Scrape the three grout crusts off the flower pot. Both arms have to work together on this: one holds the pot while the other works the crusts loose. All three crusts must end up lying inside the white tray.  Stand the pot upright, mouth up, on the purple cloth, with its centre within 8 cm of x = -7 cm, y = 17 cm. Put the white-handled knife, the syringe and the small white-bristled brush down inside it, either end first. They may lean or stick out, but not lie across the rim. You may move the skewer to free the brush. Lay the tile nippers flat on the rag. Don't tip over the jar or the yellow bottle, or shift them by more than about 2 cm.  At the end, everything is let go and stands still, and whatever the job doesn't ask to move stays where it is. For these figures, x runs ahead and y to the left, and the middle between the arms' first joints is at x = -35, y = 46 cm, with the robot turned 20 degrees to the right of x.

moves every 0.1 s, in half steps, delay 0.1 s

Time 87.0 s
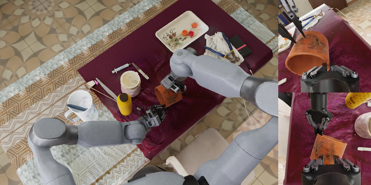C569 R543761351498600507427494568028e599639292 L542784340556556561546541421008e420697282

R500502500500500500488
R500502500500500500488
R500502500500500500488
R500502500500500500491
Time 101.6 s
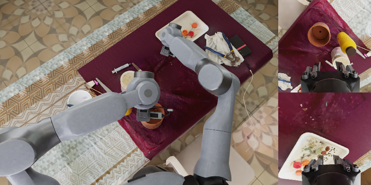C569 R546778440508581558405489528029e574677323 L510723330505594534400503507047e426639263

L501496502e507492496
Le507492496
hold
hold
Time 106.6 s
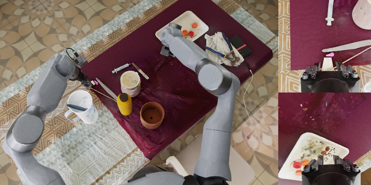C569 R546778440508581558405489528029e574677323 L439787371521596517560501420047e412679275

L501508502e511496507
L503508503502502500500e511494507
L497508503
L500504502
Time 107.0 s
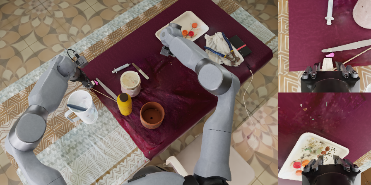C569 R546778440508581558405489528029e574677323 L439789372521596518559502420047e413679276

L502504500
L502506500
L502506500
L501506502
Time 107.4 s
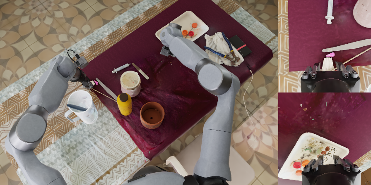C569 R546778440508581558405489528029e574677323 L439790372521596518559502419047e413679276

L500500500
L500500500
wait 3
L500498500
L500498500500500500494
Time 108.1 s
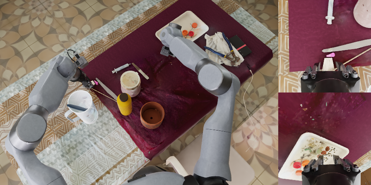C569 R546778440508581558405489528029e574677323 L439790372521596518559502419048e413679276

L500498500500500500494
L500498500500500500488
L500498500500500500488
L500500500500500500488
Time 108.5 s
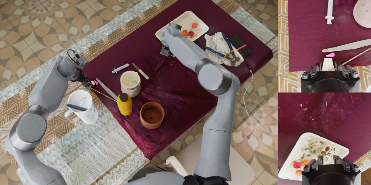C569 R546778440508581558405489528029e574677323 L439790372521596518559502419039e414679276

L500500500500500500488
L500500502500500500488
L500500500500500500488
L500500500500500500494
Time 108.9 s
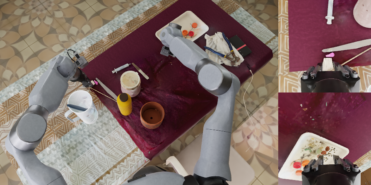C569 R546778440508581558405489528029e574677323 L439790372521596518559502419031e413679276

L500500500500500500494
L500492500509500488494
L500486500517500475504
L497482497519498472500
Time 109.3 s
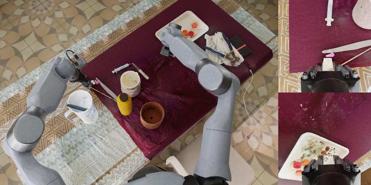C569 R546778440508581558405489528029e574677323 L439789372526594522559502419031e410680274

L504482499519500472500
L509484496520500470500
L503486497520500470500
L500488494520500470500
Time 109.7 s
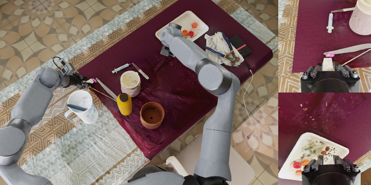C569 R546778440508581558405489528029e574677323 L439785373544583535560502420031e399683264

L499488496520500470500
L499488496519498472500
L499488496518500471500
L501492496511500482500
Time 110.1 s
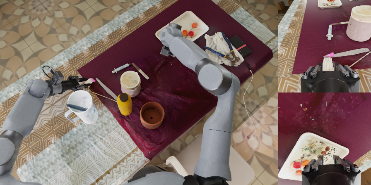C569 R546778440508581558405489528029e574677323 L439782372559566546560502420031e391689257

L496500499503498495500
L501494504
L501496502
L501496502
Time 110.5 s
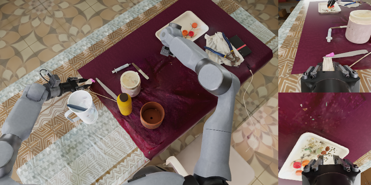C569 R546778440508581558405489528029e574677323 L439782371562562548560501420031e390692255

L501496502
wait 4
L526466511500502502500
L552432521499504504500
L578408520498512510500
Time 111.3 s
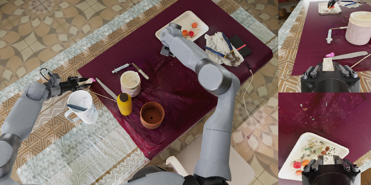C569 R546778440508581558405489528029e574677323 L441778373562563547560501420031e390690255

L583410507495516513500
L581412498494518515500
L580414495494516515500
L579414497494516515500
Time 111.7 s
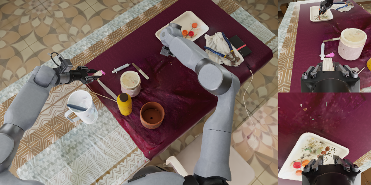C569 R546778440508581558405489528029e574677323 L456761374560570539552502415031e396678260

L580414495494518515500
L577414499494516515500
L572414502494514517500
L574414502494516517500
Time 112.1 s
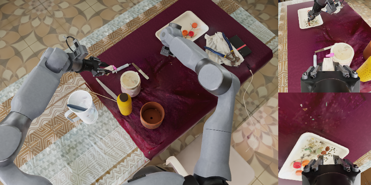C569 R546778440508581558405489528029e574677323 L472745372557578528541502409031e406666266

L574412502494516515500
L571412504496514516500
L569412505496514516500
L542444506498508510500
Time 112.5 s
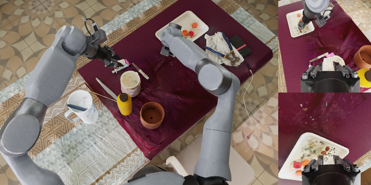C569 R546778440508581558405489528029e574677323 L488728371551584517530501405031e421656272

L510480509
L491502504
L496502501
L496502501
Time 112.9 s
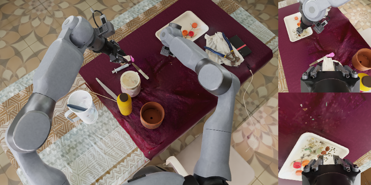C569 R546778440508581558405489528029e574677323 L492723372549586516528502404031e427653274

L496504501
hold
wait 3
L509512488500504502500e500502500
L533544461496514507500e501506504
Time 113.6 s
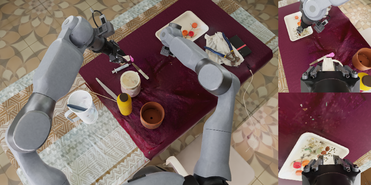C569 R546778440508581558405489528029e574677323 L491724372548586516528502404031e427654274

L565580422492528515500e502516509
L591608383491540518500e504524516
L609614354493550519500e506526516
L606606341497554520500e506528516
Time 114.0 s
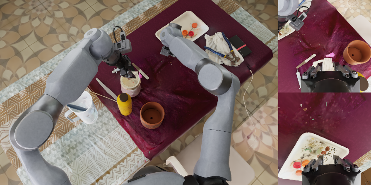C569 R546778440508581558405489528029e574677323 L502741356540592504508501400031e428657276

L598588341500556516500e506528516
L584566354503552511500e505526514
L564544384505542505500e503520511
L539524425504528501500e500512506
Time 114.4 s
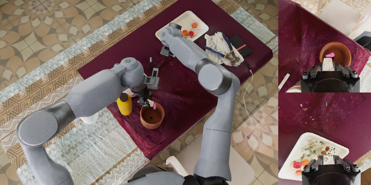C569 R546778440508581558405489528029e574677323 L519758328528596493473501404031e429662279

L519508468502512500500e500506502
L506500491
L505496497
L503498497
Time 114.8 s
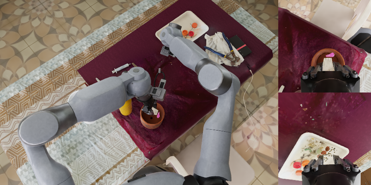C569 R546778440508581558405489528029e574677323 L522760321526596492465502406031e429663280

L503498497
hold
hold
hold
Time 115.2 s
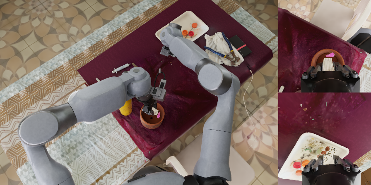C569 R546778440508581558405489528029e574677323 L523760321526596492465502406031e429663280

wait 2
L500512500
L502524500
L502532500
L500532498498500500500
L500532500
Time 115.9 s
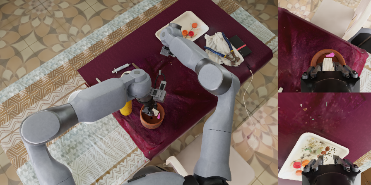C569 R546778440508581558405489528029e574677323 L523763321527596492465502406031e429665281

L500532502
L500532502
L498528501
L498528501
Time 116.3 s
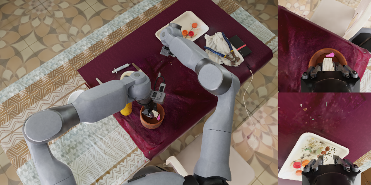C569 R546778440508581558405489528029e574677323 L523769321527596492465502406031e429669282

L500530502
L500534500
L500530502
L500530502
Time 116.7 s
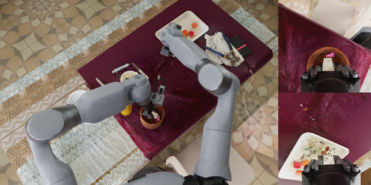C569 R546778440508581558405489528029e574677323 L523775321527596492465502406031e430672283

L500530502
L498528501
L498524501
L500524502
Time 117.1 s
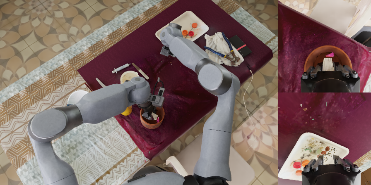C569 R546778440508581558405489528029e574677323 L523780321527596492465502406031e430674284

L500516502500500500514
L500508502500500500507
L499502504
hold
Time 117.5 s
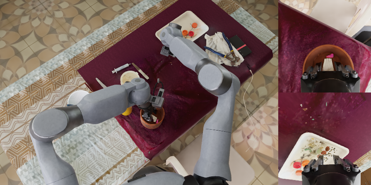C569 R546778440508581558405489528029e574677323 L523782320527596491465501406039e430676284

hold
hold
L500462502
L500422502
L500394506
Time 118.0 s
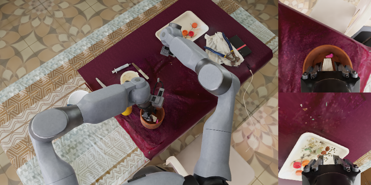C569 R546778440508581558405489528029e574677323 L523778320527596491465501406039e430674283

L499396504
L495392497
L488386491
L465400466501496494500
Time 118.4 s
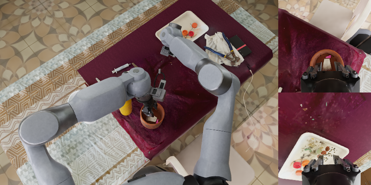C569 R546778440508581558405489528029e574677323 L522758320527596491465501406039e427663278

L442420442500494492500
L428434424498496491500
L432436419498496491500
L431436421498496491500e421454397
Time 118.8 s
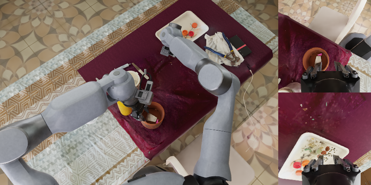C569 R546778440508581558405489528029e574677323 L511742309533594491469502405039e413655265

L429436420498496491500e429452387
L424438425500494492500
L427440422500494492500
L429440420500496492500e441490376
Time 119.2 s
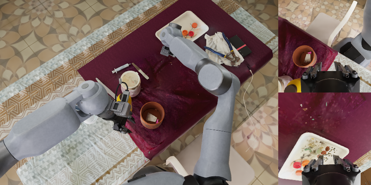C569 R546778440508581558405489528029e574677323 L497729294540591492473503404039e397650244

L431438421498496491500e452492372
L428440424498494491500
L430440425500494492500
L460464455
